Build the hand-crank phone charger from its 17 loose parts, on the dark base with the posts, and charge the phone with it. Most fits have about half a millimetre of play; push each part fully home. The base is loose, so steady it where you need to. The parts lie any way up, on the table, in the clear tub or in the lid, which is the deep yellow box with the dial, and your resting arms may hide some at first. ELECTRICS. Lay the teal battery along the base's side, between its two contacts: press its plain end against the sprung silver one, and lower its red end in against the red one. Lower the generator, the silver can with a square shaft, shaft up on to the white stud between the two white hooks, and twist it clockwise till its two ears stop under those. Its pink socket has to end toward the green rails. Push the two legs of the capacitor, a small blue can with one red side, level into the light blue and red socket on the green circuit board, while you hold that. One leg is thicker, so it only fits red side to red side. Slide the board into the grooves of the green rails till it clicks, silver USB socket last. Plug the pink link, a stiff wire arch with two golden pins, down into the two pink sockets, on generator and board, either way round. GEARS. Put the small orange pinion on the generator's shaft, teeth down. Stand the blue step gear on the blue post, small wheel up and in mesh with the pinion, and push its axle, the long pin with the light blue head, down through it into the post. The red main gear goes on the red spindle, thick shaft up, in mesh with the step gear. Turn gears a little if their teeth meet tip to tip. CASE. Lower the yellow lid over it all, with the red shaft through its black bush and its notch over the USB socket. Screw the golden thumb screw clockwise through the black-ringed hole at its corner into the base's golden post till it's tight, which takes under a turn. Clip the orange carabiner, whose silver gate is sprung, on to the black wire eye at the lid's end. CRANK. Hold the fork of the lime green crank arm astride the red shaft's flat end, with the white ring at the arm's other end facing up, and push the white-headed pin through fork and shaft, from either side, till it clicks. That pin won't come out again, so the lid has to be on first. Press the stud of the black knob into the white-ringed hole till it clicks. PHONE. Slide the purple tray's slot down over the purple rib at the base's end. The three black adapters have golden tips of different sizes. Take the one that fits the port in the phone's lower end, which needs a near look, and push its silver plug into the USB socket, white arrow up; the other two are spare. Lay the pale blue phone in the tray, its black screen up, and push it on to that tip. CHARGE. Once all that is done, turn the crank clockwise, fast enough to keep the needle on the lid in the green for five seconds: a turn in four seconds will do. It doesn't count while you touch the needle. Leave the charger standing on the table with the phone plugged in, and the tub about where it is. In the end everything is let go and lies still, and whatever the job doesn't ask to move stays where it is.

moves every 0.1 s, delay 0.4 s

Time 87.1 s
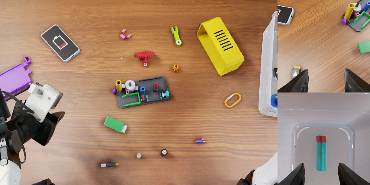C572 R618710361506590544599501486038 L451690301534576555584501446039

R499509505
R499506504
R499505504
R499505503
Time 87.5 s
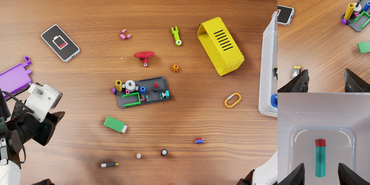C572 R619712362506589544599500486038 L451690301534576555584501446039

R499505503
R499505503
R499504503
R500502502
R501499502
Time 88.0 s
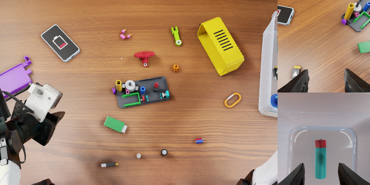C572 R619713362506589544599500486038 L451690301534576555584501446039

R501497503
R501497502
R501498502
hold
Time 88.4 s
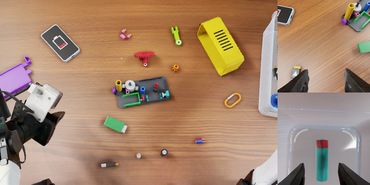C572 R618715362506590543599500487038 L451690301534576555584501446039

hold
hold
hold
hold
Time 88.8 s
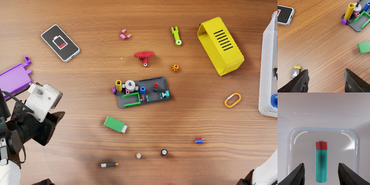C572 R619714363506590544599500487038 L451690301534576555584501446039

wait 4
R500507503
R501512507
R501516508
R500513506500501500500
R500510505
R500507505
